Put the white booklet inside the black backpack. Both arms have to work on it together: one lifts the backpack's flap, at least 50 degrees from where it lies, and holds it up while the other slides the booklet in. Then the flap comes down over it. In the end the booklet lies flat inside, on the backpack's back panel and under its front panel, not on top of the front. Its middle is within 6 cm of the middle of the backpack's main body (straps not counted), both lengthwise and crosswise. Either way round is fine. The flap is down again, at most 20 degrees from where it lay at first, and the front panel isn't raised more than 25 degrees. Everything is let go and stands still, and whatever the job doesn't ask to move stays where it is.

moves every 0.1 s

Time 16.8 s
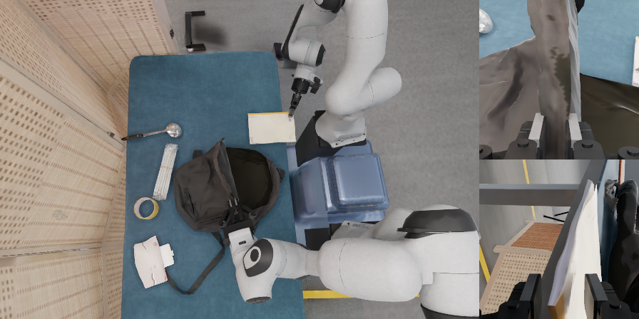C575 R556797377468526409491403476021e578661422 L493747276479552583596494528011e591632234

R500500500500500500475
R500500500500500500484
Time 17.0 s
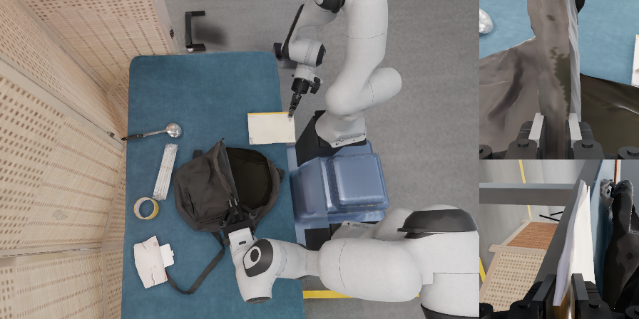C575 R556796377468525409492403477009e578661422 L493747276479552583596494528011e591632234

R501504501501500499491
R501504501501500499492
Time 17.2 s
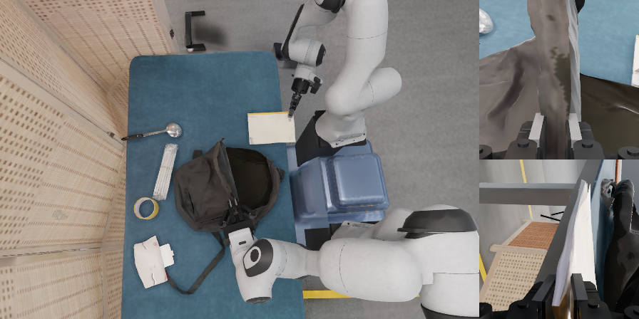C575 R556796377468525409491403477008e578661422 L493747276479552583596494528011e591632234

R501503501501500499492
R501503501501500500492
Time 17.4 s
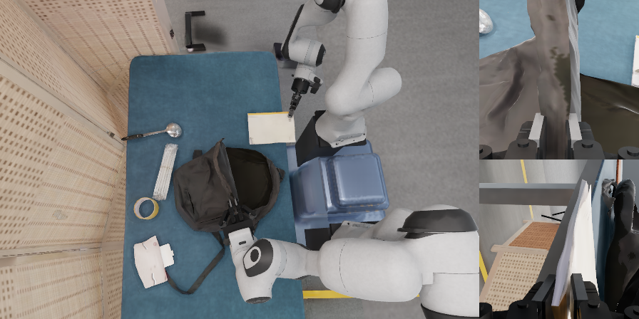C575 R556797377468525409491403476008e578661422 L493747276479552583596494528011e591632234

R501502501
R501502501
R501502501
R501502501
R500484501
R500466500
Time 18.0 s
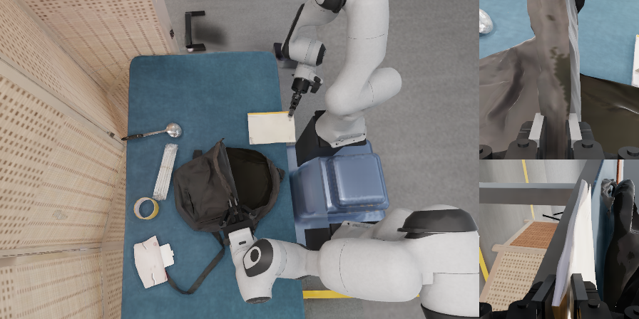C575 R556794377468527409491404475008e579658419 L493747276479552583596494528011e591632234

R495446498
R491439495
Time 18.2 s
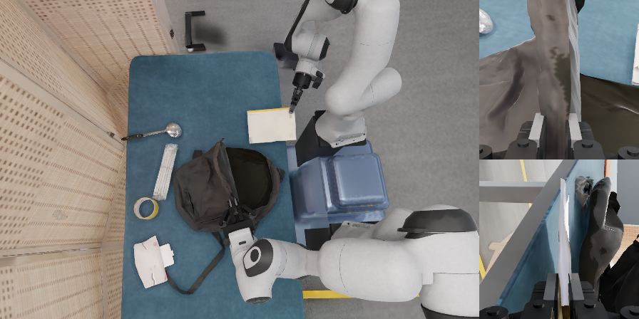C575 R554783377467527410491404474005e582648410 L493747276479552583596494528011e591632234

R488441494499500500495
R487441492498500501495
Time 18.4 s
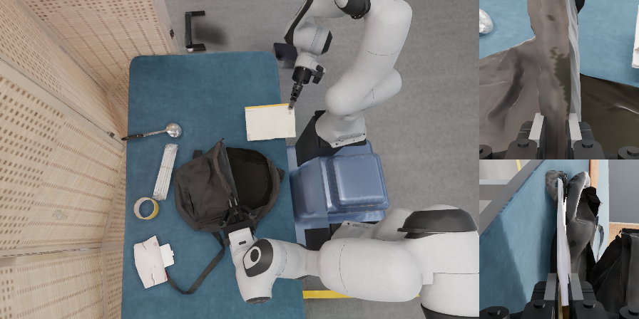C575 R552771377467528410490404474005e586640399 L493747276479552583596494528011e591632234

R492464494498500501495
R498487496
